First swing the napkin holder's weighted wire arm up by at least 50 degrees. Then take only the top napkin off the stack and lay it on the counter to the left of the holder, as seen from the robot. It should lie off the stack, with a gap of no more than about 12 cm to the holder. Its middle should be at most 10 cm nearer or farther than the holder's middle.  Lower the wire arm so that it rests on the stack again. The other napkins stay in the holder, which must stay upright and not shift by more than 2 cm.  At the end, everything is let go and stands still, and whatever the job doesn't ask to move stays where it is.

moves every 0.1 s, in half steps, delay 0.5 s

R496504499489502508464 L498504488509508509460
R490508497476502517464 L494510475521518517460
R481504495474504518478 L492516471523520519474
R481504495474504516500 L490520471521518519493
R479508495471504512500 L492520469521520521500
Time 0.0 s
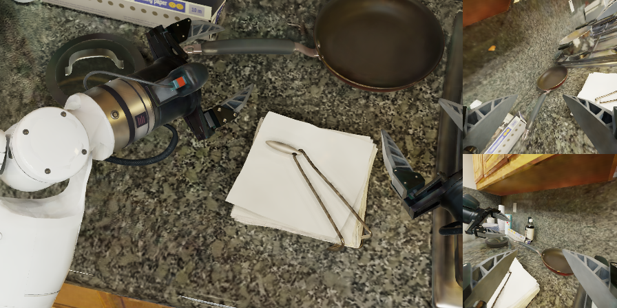C559 R551679372453504588587487547078e557713242 L498683397569529566545555429078e427703283

R481508495471506510500 L492518469521520521500
R477514493471508506500 L492518471521520521500
R486500498484504502500 L496512482512512512500
R483520492474504500500e644426458 L494514483514510510500
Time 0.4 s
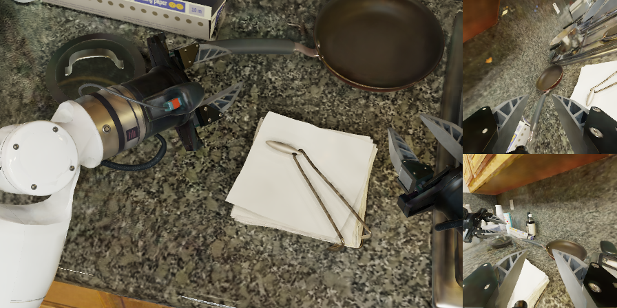C559 R548682371455516588589507545043e557713244 L497684392574527561528570435039e422704282

R476532489465506497500e638402479 L496516474521518517500
R470540484457506494500e629384498 L492522471521520521500
R467546482454506488500e610374521 L490518473521518521500
R469550480453504482500e586374539 L490520473523518519500
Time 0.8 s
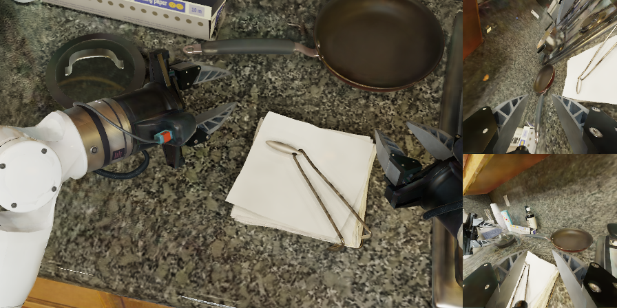C559 R545683371457527586590520539043e565708244 L496687387578529555510581443039e416703280

R471550480456500474500e562378552 L492520473523520519500
R478540485464498471500e539386559 L492522473521520521500
R481526493474494473500 L492518473523520521500
R481522495478490475500 L492516473523520521500
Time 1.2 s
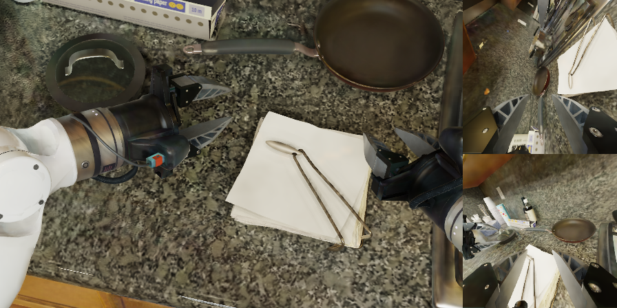C559 R541686370459543581591526532043e585693243 L495689381581531549492590456039e411702279

R481522495478488475500e505388550 L492520473523518521500
R485522494478486473500 L492520475523518519500
R498512498488492484500 L496514484512512511500
R498508500490492487500 L496512486510510511500
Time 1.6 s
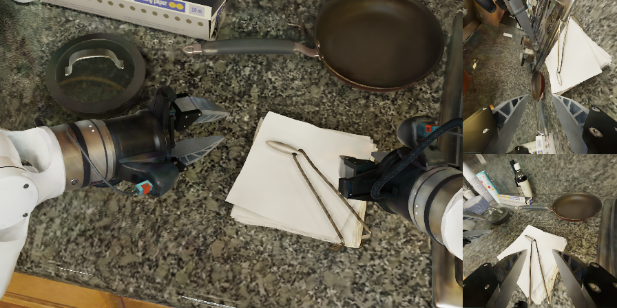C559 R535695366468569565594519527043e594670252 L494693375584535542473593475039e405701277

R494514497488490486500e485422524 L496512482514512512500
R492510497490490485500 L496510484516512512500
R500504500495496491500 L497508490509508507500
R500506500493496493500e484454512 L499508492507506505500e476484501
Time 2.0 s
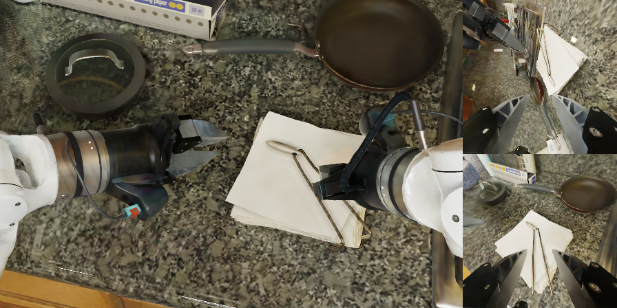C559 R531699364474581552594509533043e594652261 L493696370584540538460591492039e402700276

R496508499491492491500e476440517 L499510490507508509500e472480500
R498508500490492489500 L494512487510508513500
R500508500492492489500 L496506488512510511500
R500506500495494491500 L499506490509508507500
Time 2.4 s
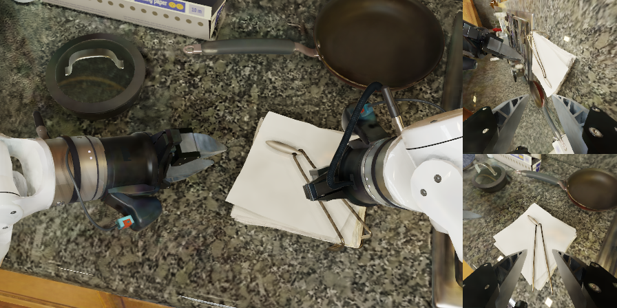C559 R529701363478586545592504538043e591640266 L492698368584542535454588504039e399698276

R502502500497498494500e485472506 L497504496e482486499
Re492484501 Le482486499
hold
hold
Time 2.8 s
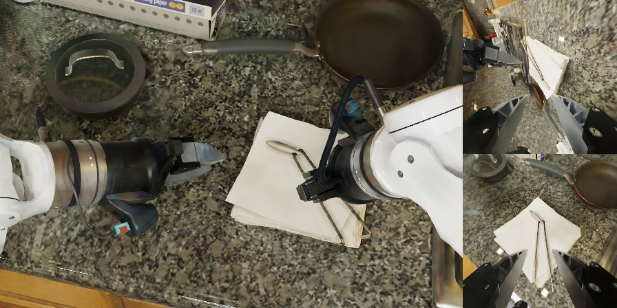C559 R527704363480590538590502544043e587631269 L492700365583546532448585513039e396696276

hold
hold
hold
hold
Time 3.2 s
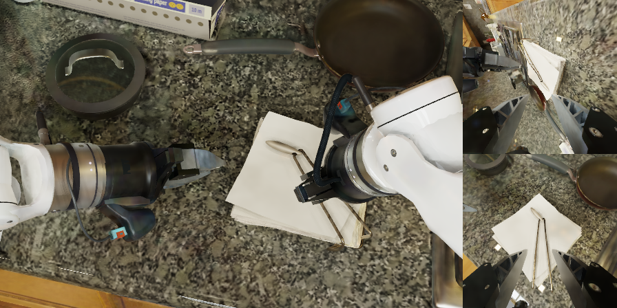C559 R528704363482592536589500545043e585627270 L491700365583546532447584515039e394694276

hold
R498528512
R497556523
R499548510
R501534504498502500500e485484508
R495530511e479478511
R503530508
R503522508
